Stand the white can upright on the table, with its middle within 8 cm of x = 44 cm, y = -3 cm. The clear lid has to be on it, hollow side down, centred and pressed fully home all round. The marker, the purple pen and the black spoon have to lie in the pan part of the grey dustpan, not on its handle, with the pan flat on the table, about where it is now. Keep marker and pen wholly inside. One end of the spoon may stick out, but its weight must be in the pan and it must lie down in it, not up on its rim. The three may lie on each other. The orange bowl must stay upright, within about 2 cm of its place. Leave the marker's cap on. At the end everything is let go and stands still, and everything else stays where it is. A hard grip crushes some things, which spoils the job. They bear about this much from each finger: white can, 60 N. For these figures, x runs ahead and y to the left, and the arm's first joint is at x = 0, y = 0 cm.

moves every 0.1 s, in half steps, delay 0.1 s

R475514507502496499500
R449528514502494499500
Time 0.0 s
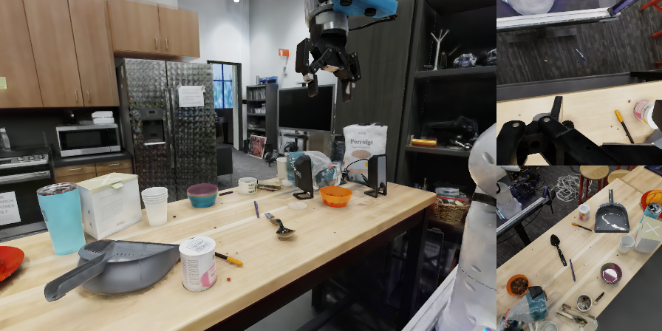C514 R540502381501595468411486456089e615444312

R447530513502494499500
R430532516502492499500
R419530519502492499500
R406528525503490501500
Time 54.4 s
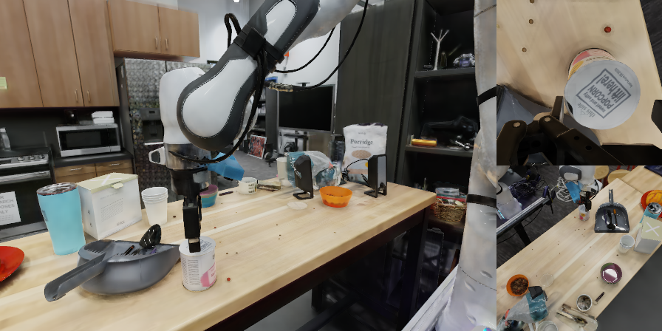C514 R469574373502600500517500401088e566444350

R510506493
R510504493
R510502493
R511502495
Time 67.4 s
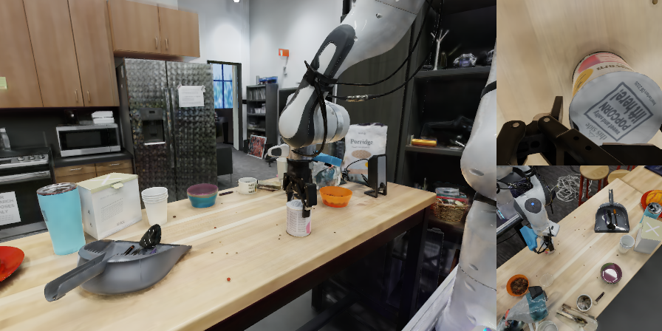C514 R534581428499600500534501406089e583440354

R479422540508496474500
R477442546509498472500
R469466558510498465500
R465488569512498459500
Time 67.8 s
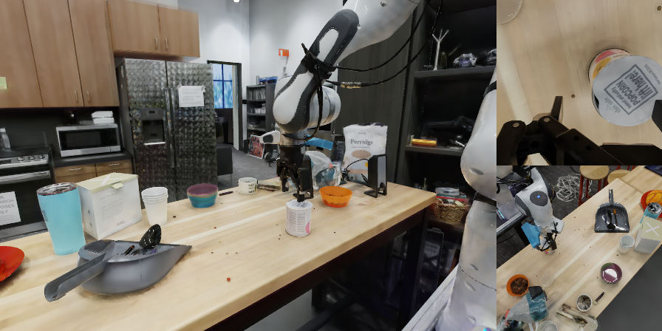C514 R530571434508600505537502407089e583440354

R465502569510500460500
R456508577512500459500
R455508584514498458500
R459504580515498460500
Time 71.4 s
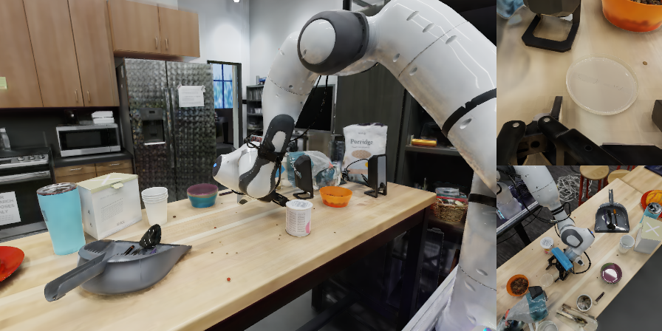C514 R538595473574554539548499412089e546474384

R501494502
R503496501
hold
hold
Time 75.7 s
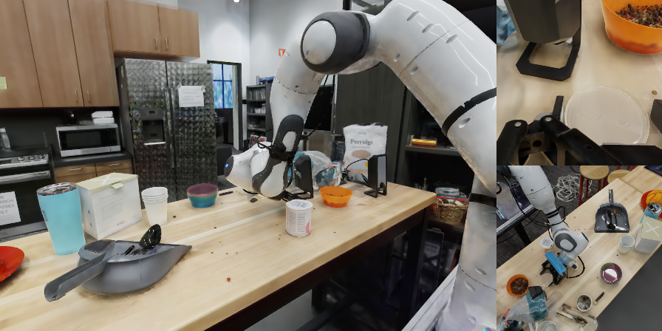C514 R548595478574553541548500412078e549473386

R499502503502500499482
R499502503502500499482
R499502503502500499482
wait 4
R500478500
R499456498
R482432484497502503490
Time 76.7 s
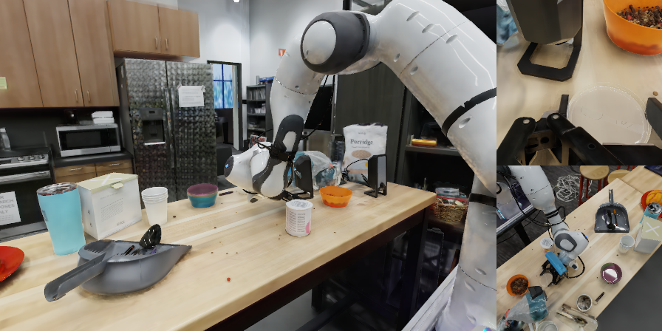C514 R547594479574553541548500412078e549472385

R464410470495502509490
R451410456492502510490
R451418445490502511490
R471444452523528527490
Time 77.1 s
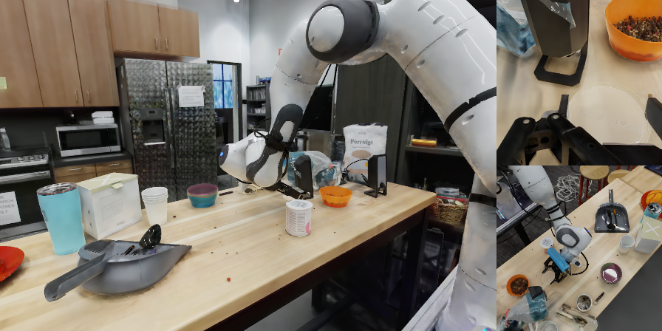C514 R540584478572556541548502413078e551468382

R493468459556554541490
R508486465583576552490
R515494469596586555490
R512496473602590559490
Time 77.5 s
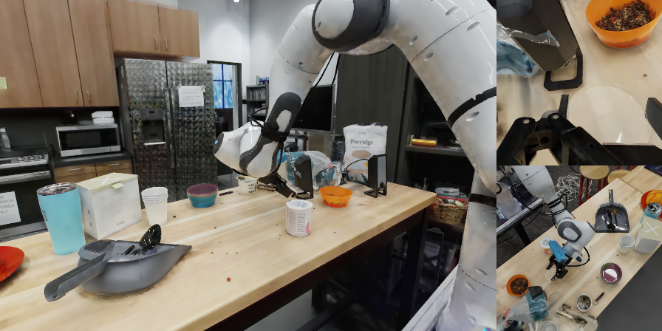C514 R538580475572557540517541410078e552465380

R508496474605590562490
R505496478606590564490
R504498480606590564490
R504500480607590566490
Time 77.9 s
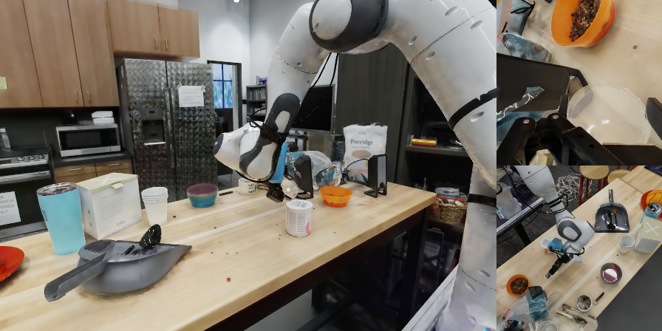C514 R539580475572557539465579450078e550465377

R505500482609590565490
R505500482609590565490
R504502480608590563490
R502502481606590564490
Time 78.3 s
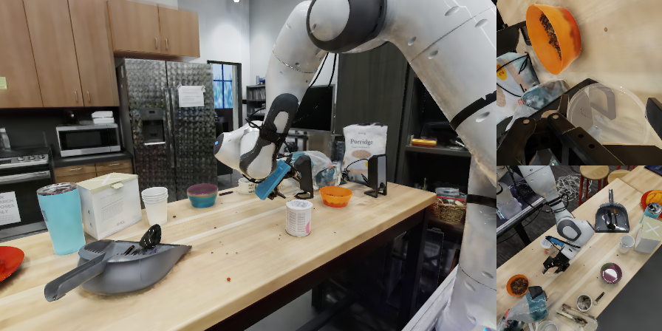C514 R539579474572557539433572519078e548465375

R501504484606588564490
R502506486606588564490
R502506486608588563490
R502522486576564547490
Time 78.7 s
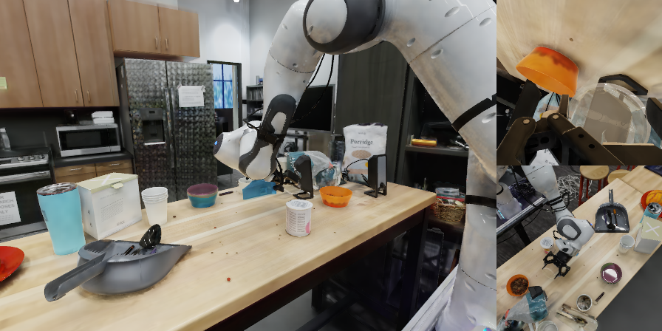C514 R539579474572557539440522577078e546466373

R502534486542538529490
R503536488518518516490
R504536489507508510490
R503532492503504507490
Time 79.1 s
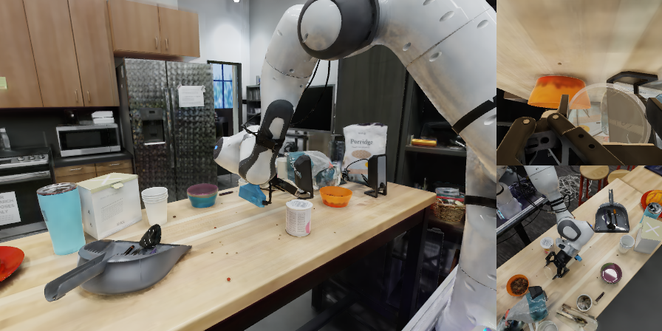C514 R539583473572557540451501587078e544468373

R500528491501504506490
R500524491
R499518492
R499518494
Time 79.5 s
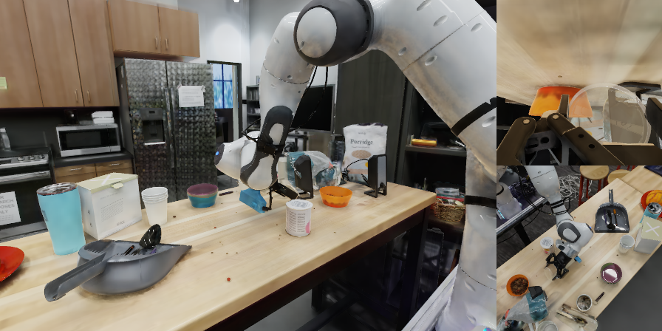C514 R539587473572557540452501587078e542469373

R498518495
R498514495
R496512495
R496510495
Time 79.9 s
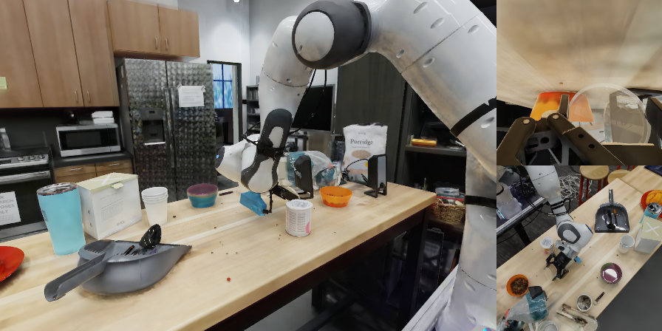C514 R540589473572557540452501587078e542470374

R497508497
R495506498
R495504498
R495502498
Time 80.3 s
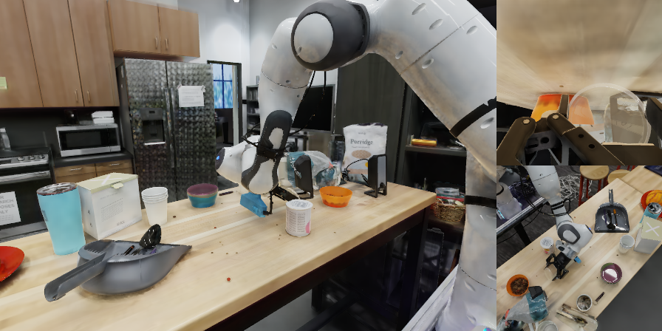C514 R540590473572557540452501587078e541471374

R495502498
R495502498
R497500497
hold
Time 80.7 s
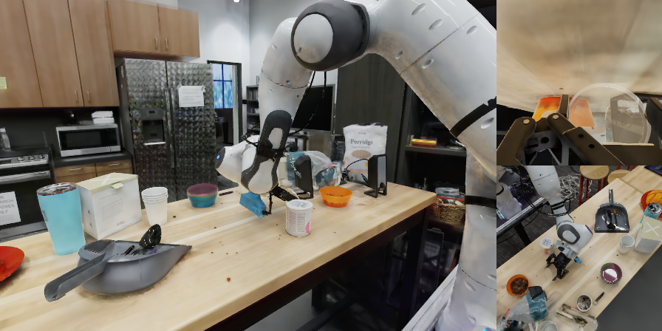C514 R539590473571559539453499588078e541471373

hold
hold
hold
hold
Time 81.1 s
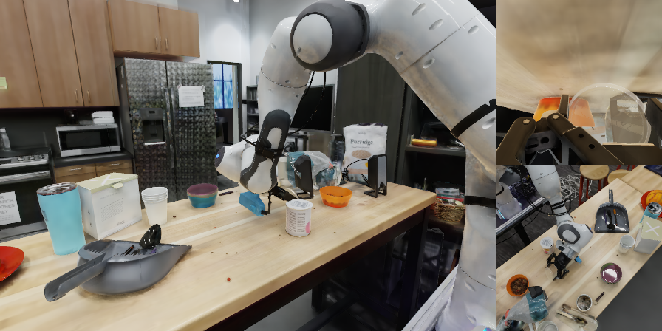C514 R539590472571559539453499588078e541471373

hold
hold
hold
hold
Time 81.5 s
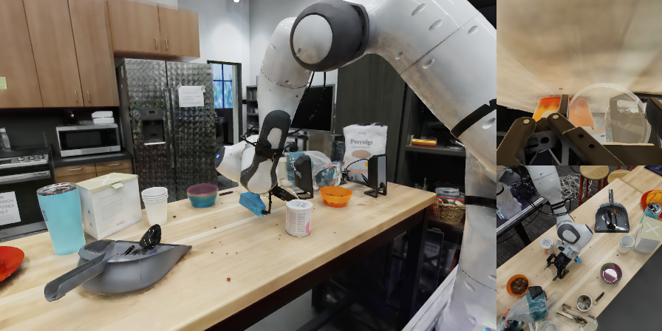C514 R539590472571559539452500588078e541471373

R502500499500500500514
R502500499500500500511
R502500499500500500511
R502500499500500500505
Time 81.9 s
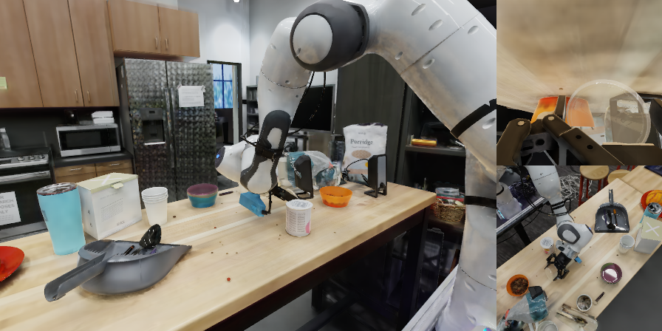C514 R539590472571559539452500588089e541471373

hold
hold
hold
hold
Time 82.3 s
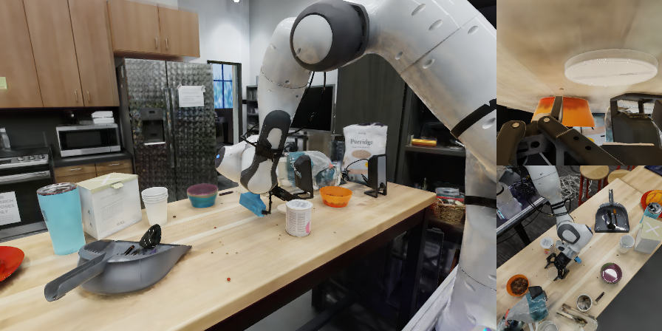C514 R539590472571559539452500588089e541470373

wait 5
R497494499494492507500
R495490498490486516500
R496482495480478524500
R498472495476474530500
R500464491475470536500
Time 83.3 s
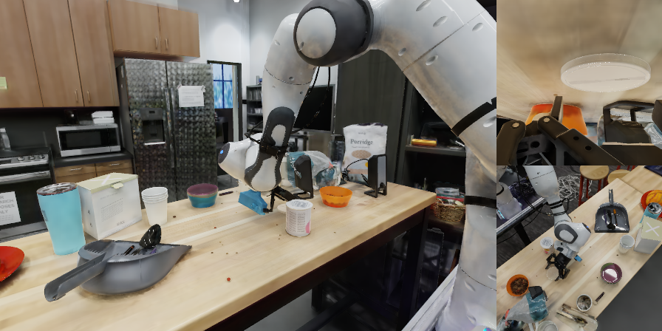C514 R537590473560569540444501583089e547465373

R500462487473468537500
R495468480471468537500
R490474474468468536500
R484486470465468534500
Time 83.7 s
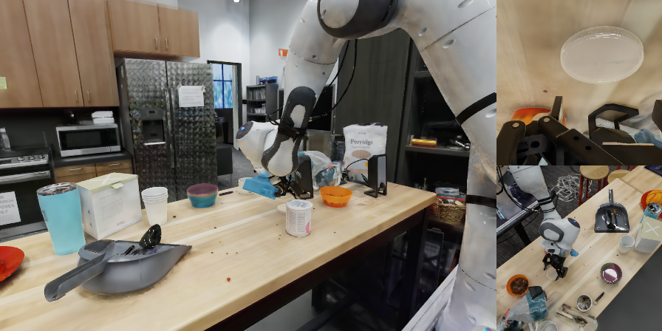C514 R536587474542582538432500574089e556458373

R480492472464468532500
R482500475463468530500
R486508478462468528500
R490514483461468526500
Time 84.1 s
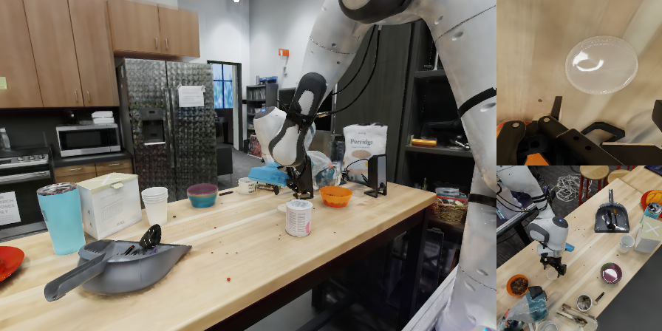C514 R534587471522594527421501562089e565454375

R491516484461468524500
R490518487462468524500
R487518491464470523500
R487512495473476517500
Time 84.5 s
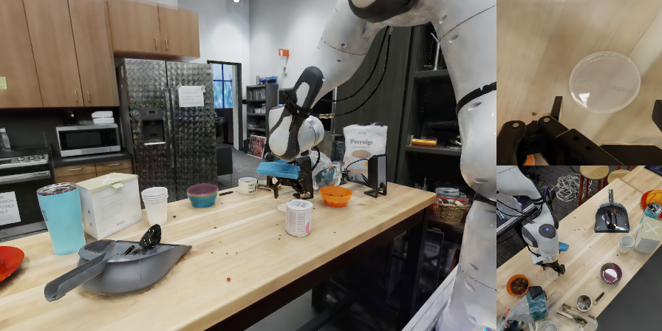C514 R533590469507599512412500548089e571454379

R488516497478484510500
R486522498481488506500
R485526496482492504500
R486526498484494503500
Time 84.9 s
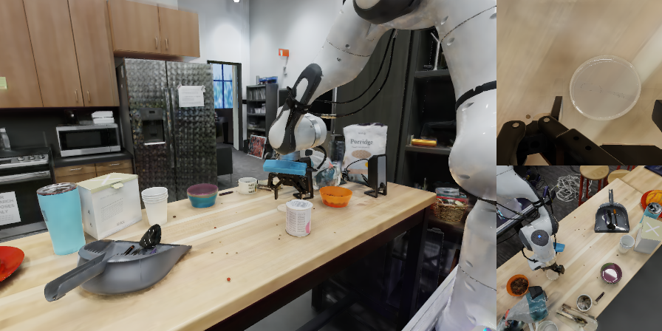C514 R533591468501600505409499541089e573455381

R489520500487496501500
R490514502489498500500
R491510500489500500500
R491506500489500500500
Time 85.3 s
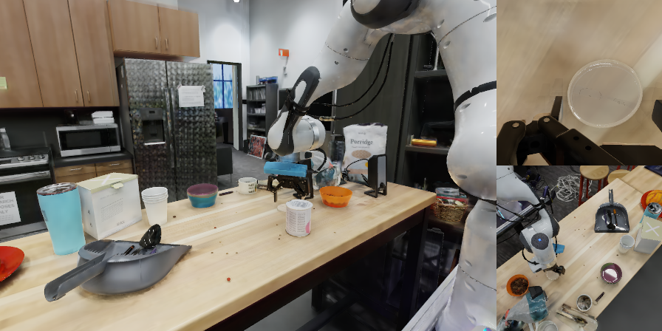C514 R533593468500600504408499539089e573456383

R491506500492500501500
R491506500492502501500
R494506501494502501500
R496506500
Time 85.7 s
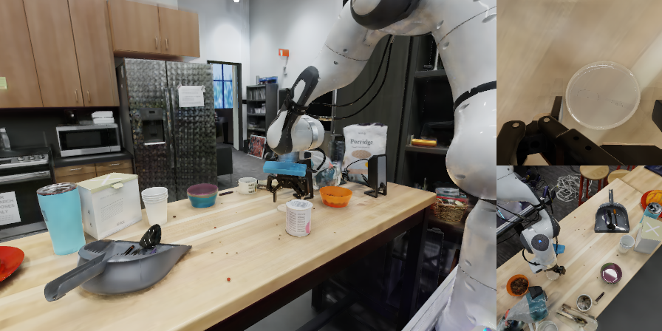C514 R532593468500600501408500540089e573456384

R498504501
hold
hold
hold
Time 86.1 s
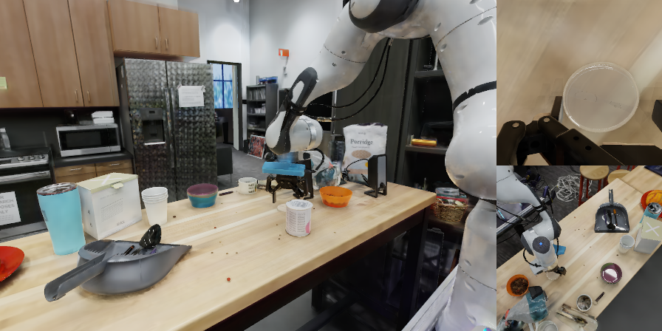C514 R532594469500600500408500540089e573457385

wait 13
R505500496
R508500494
R508504494
R508506494
R506508495
R505512496
R505514498
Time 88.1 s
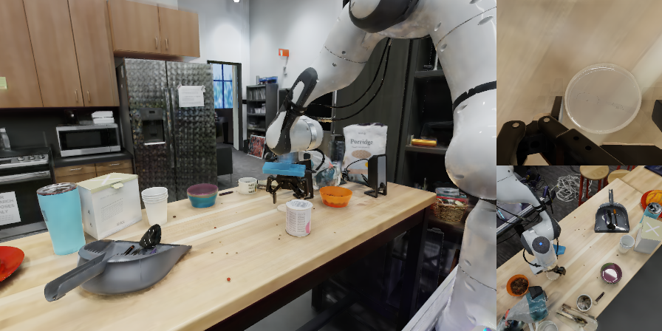C514 R532595468500600499408500540089e573457385

R504516498
R503518501
R502518504
R502516504
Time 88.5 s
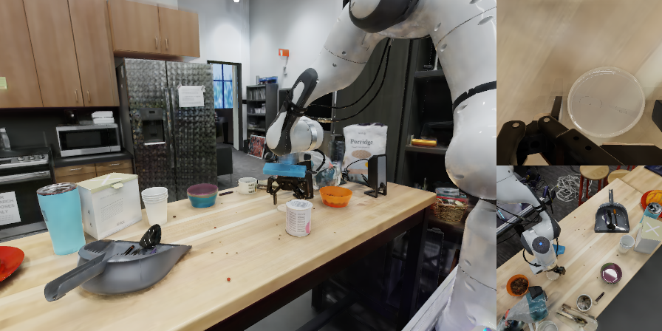C514 R533595467500600499408501540089e573457385

R501516506
R501516506
R501514506
R501514506
R501514506
R501510506
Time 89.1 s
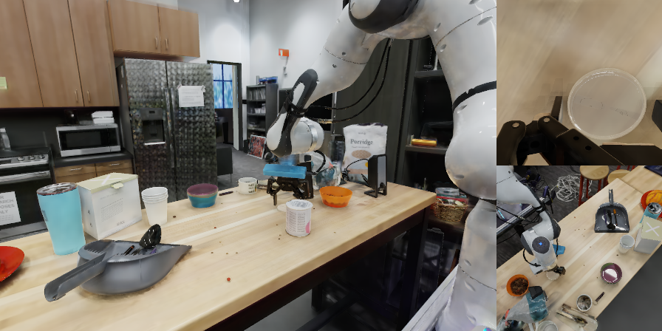C514 R533597467500600499408500540089e573458385

R502506504
hold
hold
hold
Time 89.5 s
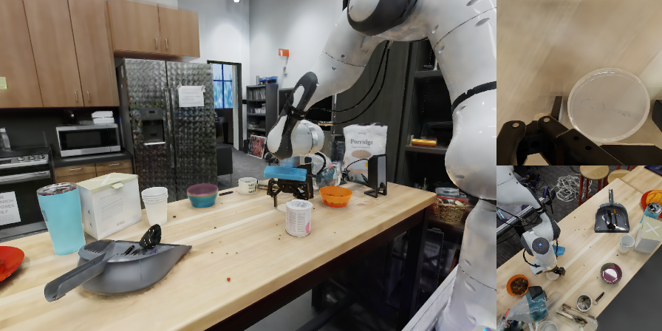C514 R533598468500600500408500540089e573458386

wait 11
R498498501500500500471
R498498501500500500471
R500500500499500498473
R500500500499500498482
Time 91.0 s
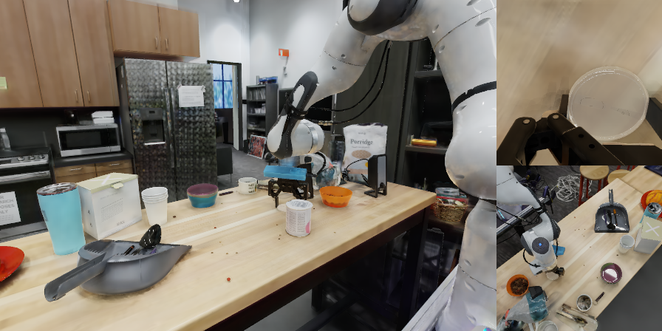C514 R533597468500600500408500540077e573458386

R499502498499500498483
R502502499499500498483
hold
hold
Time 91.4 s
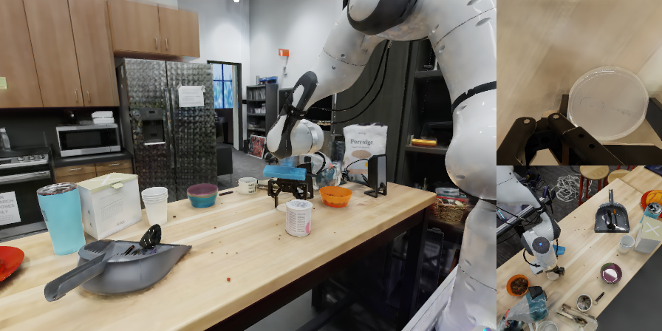C514 R532597468500600500408500540077e573458386

hold
hold
hold
hold
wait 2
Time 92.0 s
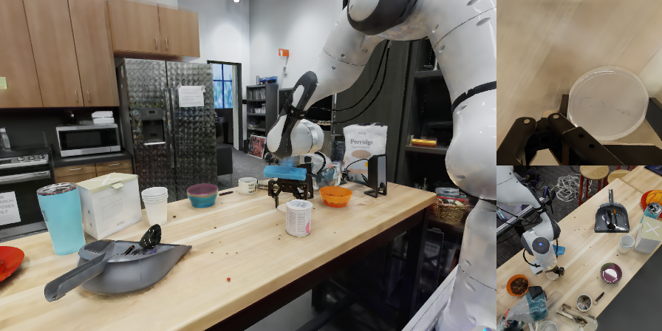C514 R533597468500600500408500540077e573458386

R499468503
R499438503
R500394496
R501360488500498500490
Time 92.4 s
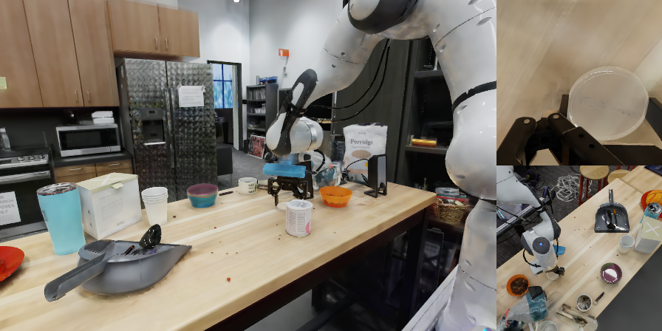C514 R532592469501600499408501540077e574456383

R505346463
R507344442
R508376417501496502490
R511410398
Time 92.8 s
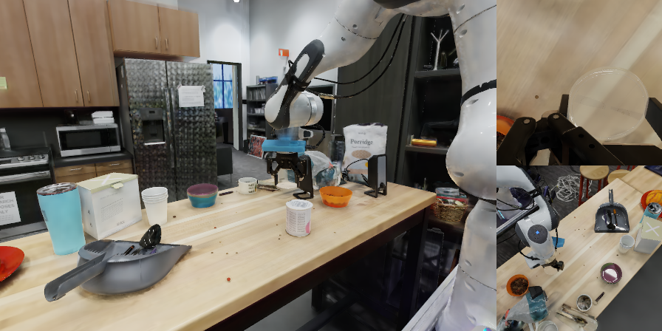C514 R532570466502600500408502539077e578448373

R513440389
R513468380
R514484377
R513494373500500504490
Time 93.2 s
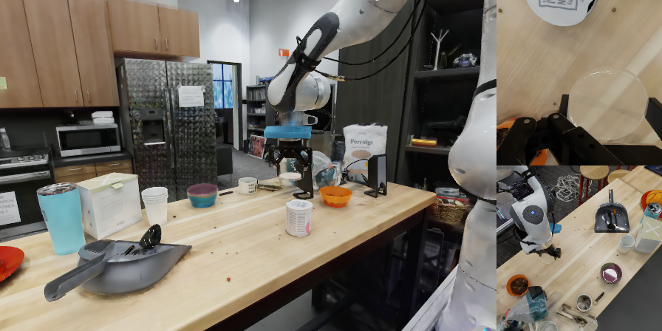C514 R534563453503600499407503537077e582442361

R507496404
R506506407503502507490
R503514415503502507490
R503520415506502508490
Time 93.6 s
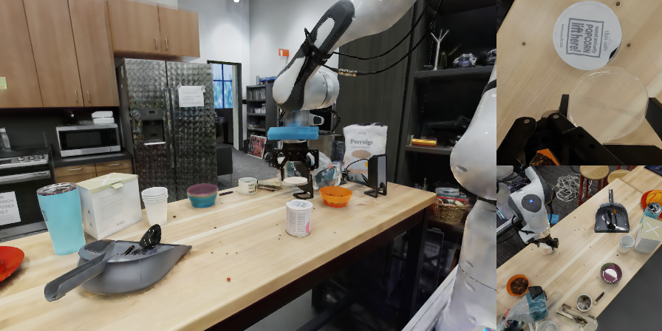C514 R535564440503600497407504536077e586440352

R500520423506502508490
R499522439506502508490
R499524454506502508490
R497526469506504508490
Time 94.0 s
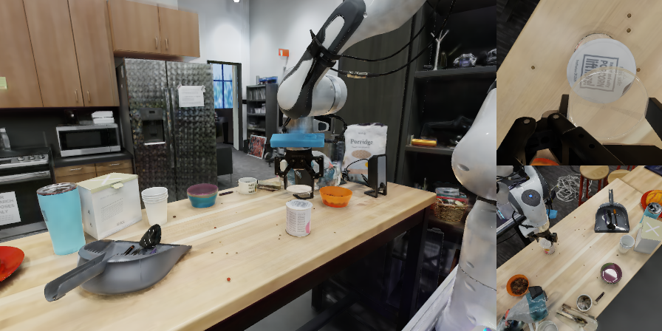C514 R536567431503600497406504535077e587439348

R496524476505504506490
R494520481505504506490
R492518486505504506490
R491520491505504506490
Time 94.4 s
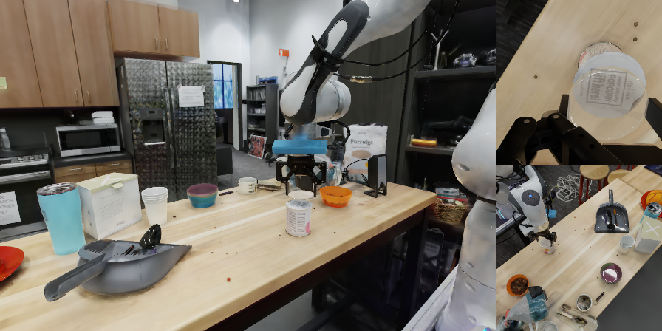C514 R537570429503600498407504535077e588439347

R490520493505502506490
R491520495505502506490
R489520496505502506490
R489516496505502506490
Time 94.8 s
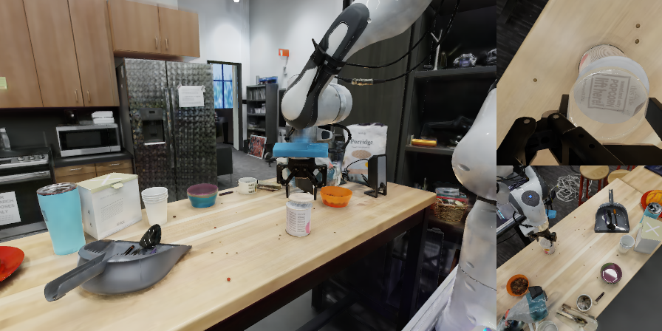C514 R537572428503600498407503536077e587439348

R489512496504502505490
R489508496502502505490
R490506498504502505490
R490506498504502505490
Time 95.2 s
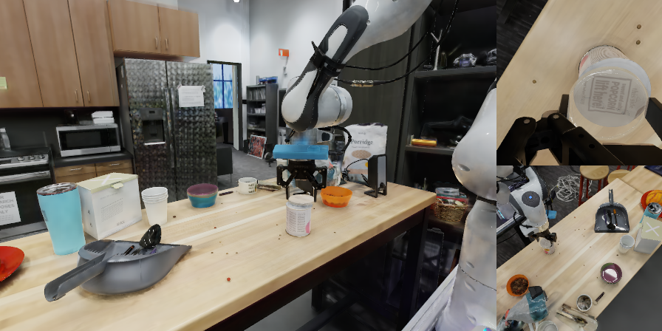C514 R537573428503600498407503535077e587439348

R490506498504502505490
R492506497502502505490
R497504497
hold
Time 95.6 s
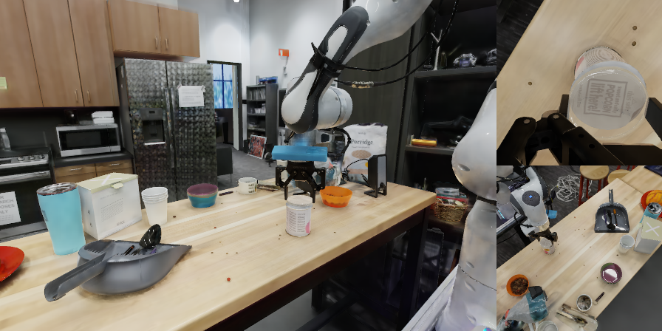C514 R535574427501600499407501536077e587439348

hold
R503498503
R503498503
hold
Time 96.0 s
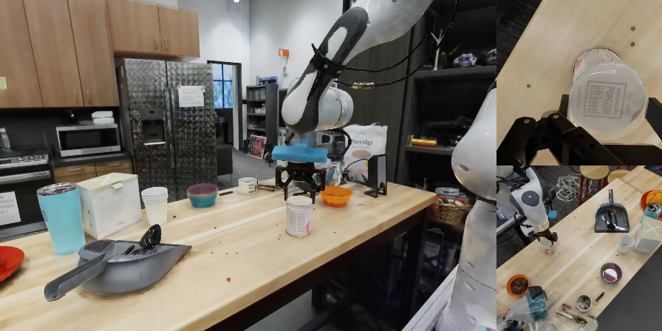C514 R535574428500600500407500537077e587439348

hold
hold
hold
hold
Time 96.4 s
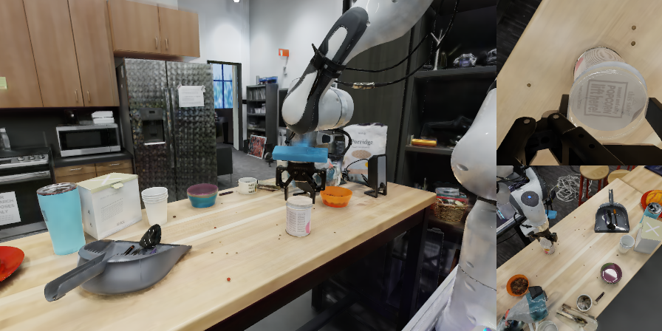C514 R535574428500600500407500537077e587439348

R497500497
R492504497
R492504497
R494504496
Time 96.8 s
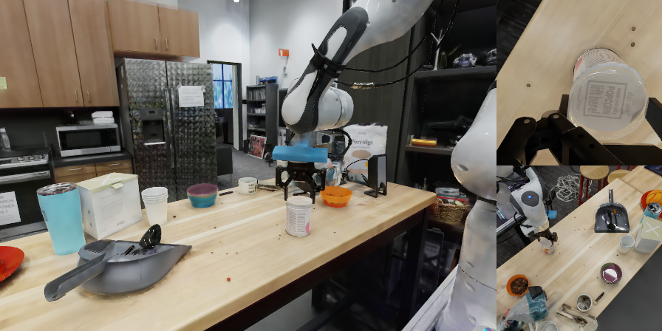C514 R535574427500600500407500536077e587439348

R497504499
R497504499
R497504499
R497504499
R497504499
R497504499
R497504499
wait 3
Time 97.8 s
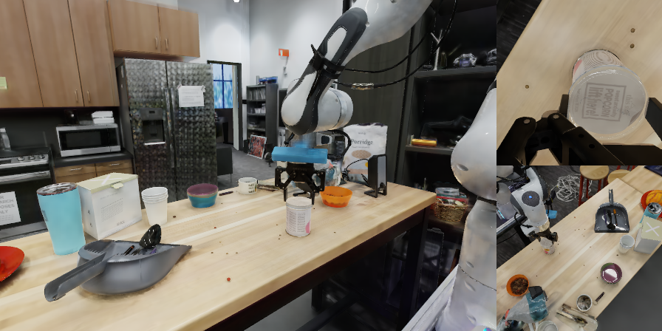C514 R535575427500600500407500536077e586439348

hold
hold
hold
hold
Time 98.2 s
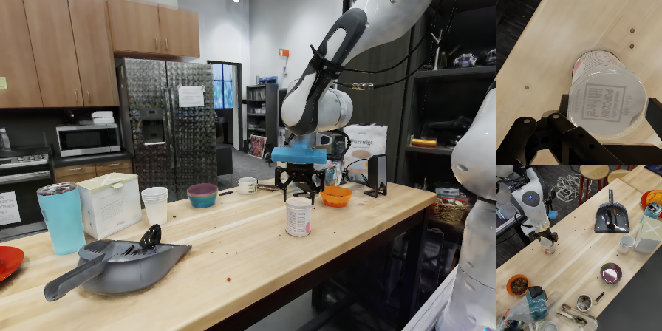C514 R534575427500600500407500536077e586439349

R498502501
R500506500
R501508502
R501512502
R503514501
R503518501
R502524499
